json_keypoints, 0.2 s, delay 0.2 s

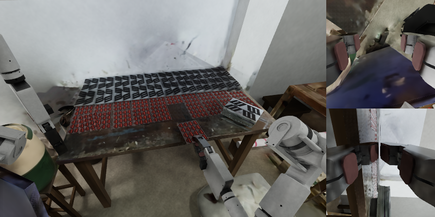R 594 -156 53, 96 27 -3, 4 -2 100, 17. L 444 442 186, -6 -2 -100, -66 -75 5, 102. Base. Camera 61 0 698, 77 2 -64, 2 -100 0
{"right": {"points": [478.7, -188.5, 57.3, 593.3, -155.3, 34.5, 594.9, -156.1, 71.8]}, "left": {"points": [451.0, 444.5, 306.0, 403.8, 396.5, 189.4, 484.0, 488.2, 183.0]}, "base": [0.0, 0.0, 0.000]}

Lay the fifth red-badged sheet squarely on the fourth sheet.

{"right": {"points": [481.4, -188.2, 73.0, 596.1, -155.2, 50.2, 597.6, -156.0, 87.7]}, "left": {"points": [450.8, 444.6, 306.0, 403.8, 396.6, 189.3, 484.1, 488.2, 183.0]}, "base": [0.0, 0.0, -0.001]}
